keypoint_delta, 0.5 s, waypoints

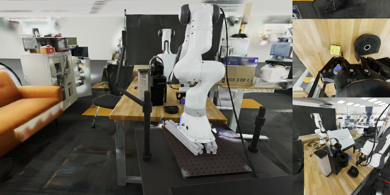R 308 478 1299, 1 98 22, -100 -1 9, 51. Camera 556, 0 32 95, 100 0 0

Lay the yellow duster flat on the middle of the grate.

R564504520528504453482505492
